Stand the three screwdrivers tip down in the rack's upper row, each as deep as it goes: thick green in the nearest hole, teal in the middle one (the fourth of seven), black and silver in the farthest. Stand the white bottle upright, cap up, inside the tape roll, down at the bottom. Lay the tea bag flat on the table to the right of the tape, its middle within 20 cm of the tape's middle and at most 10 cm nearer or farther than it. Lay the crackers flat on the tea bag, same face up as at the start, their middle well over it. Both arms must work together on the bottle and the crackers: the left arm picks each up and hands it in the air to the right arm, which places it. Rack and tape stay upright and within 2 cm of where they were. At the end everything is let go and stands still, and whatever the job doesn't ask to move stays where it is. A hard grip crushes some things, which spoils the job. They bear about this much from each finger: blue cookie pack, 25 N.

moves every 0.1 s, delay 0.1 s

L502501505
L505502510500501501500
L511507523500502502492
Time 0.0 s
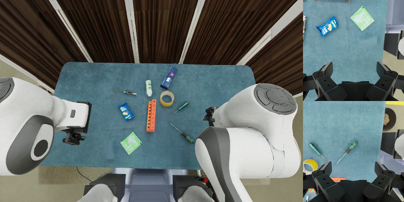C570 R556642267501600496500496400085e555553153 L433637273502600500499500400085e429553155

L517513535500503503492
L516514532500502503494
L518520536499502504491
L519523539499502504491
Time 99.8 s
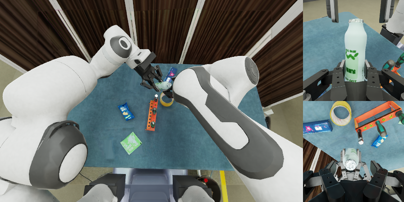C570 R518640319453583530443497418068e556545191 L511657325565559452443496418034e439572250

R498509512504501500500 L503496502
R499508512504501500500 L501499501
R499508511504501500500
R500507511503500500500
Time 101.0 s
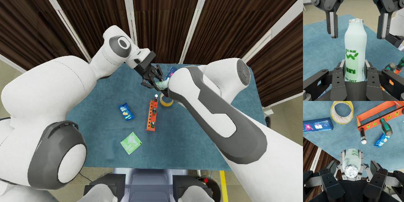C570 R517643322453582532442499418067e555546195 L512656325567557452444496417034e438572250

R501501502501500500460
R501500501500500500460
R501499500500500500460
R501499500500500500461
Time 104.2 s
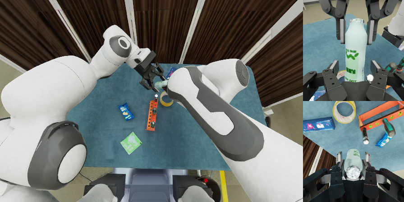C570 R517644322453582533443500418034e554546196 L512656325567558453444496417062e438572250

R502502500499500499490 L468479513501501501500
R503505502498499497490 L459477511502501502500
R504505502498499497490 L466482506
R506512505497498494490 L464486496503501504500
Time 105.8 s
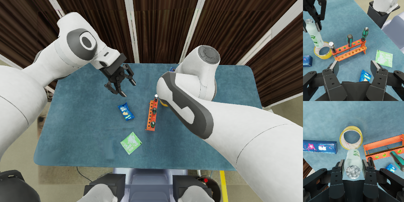C570 R523662325481597513457504410034e551550212 L473644314548580463445494417062e432553225

R503533511492495487490 L460501470510501509500
R501528510494497490490 L468501475509501506500
R499529510494498491490 L467500474509501506500
R500530509495498492490 L465500472509501507500
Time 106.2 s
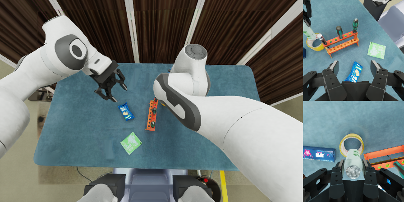C570 R525670326490599506462502407034e549552219 L463643308541586468445495416062e431549215

R501532509494497492490 L460501470510501509500
R501527508496498493490 L468501475509501506500
R501527508497499495490 L467500474509501506500
R501528507498500496490 L465501473509502507500
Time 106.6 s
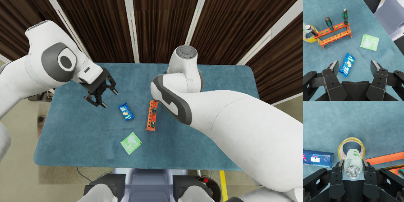C570 R525677327496600501465500406034e547555225 L453642301533590474446495416062e431547204

R501530507498500497490 L460501471510502509500
R501525507499501497490 L469502476508502507500
R501525508 L468501475509502507500
R500525509 L466501474509502507500
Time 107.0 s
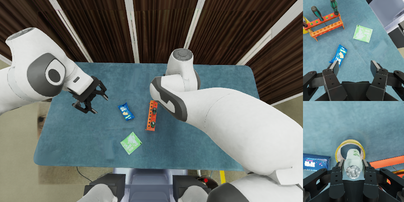C570 R525683326498600498466497406034e546557229 L443641295525594479446496416062e431545194

R500527509 L461501471510502508500
R499523509 L469502476508502506500
R499521509 L468502475508502507500
R499519508 L466502474509502508500
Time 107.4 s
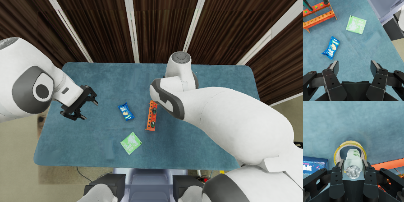C570 R525688326499600497466497406034e545559231 L433640288517597485447496416062e432546183

R499517509503501499490 L463503473509502508500
R500515508503501499490 L469503477508502506500
R500513508 L473503478508502506500
R500511507 L476504481507503505500
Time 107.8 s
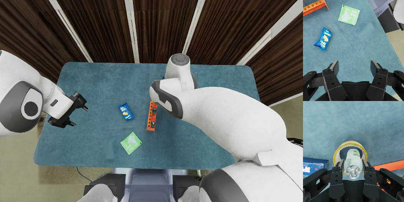C570 R525690327499600497466497406034e545560233 L423640282509599490447497415062e433547173

R500510507 L479504484507503505500
R500510507 L481504486506503504500
R500510507 L484505488505503503500
R500509505 L486505490504502503500
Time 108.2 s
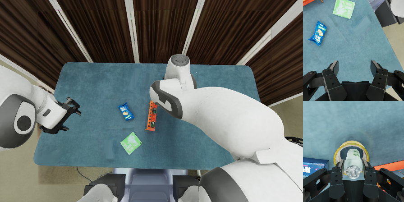C570 R525691327499600498466498406034e545561233 L417639278504600495447498415062e435549166

R500507504 L490505494504502502500
R500507503 L491505495504502502500
R500507503 L491505495503503501500
R500507502 L489505494503503502500
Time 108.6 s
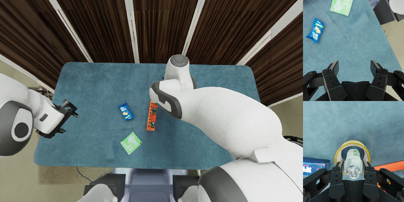C570 R525691328499600499465499406034e544561234 L415639276502600497447498415062e436550163

R500507502 L488505494503503502500
R500507502 L490505495503502501500
R500507502 L493505497503502500500
R500507502 L495505498503503500500
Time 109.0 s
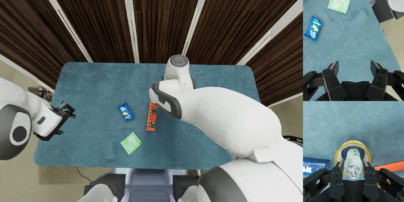C570 R525692328499600499465499406034e544561234 L413639275500600498447498415062e436551161

R500507502 L496505499502503500500
R500507502 L497505499502503500500
R500507502 L497505499502503500500
R500507502 L497505499
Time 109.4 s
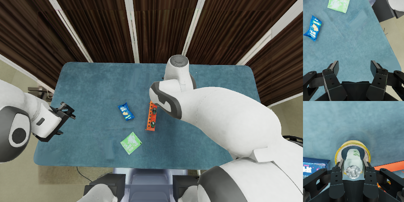C570 R525692328499600499465499406034e544561234 L413639274500600499446499416062e437551160

R500507502 L498503499
R500507502
R500507502
R500507502
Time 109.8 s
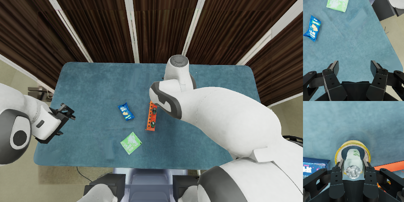C570 R525692328499600499465499406034e544561234 L412640274500600500445500417062e437552159

R500507502
R500507502
R500507502
R500507502500500500524 L505503502500497500500
R500507502500500500524 L510505504500495500500
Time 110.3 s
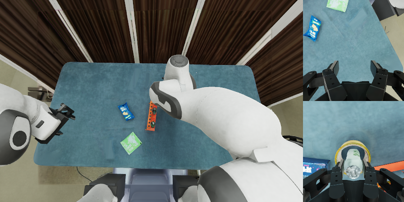C570 R525692328499600499465499406034e544561234 L412640274500600500445500417062e437552159

R500504502500500500524 L521514508501489500500
R501499501499500500517 L533522511501485500500
R500493500499500500509 L533522511500486500500
R500482500 L535528511500484500500
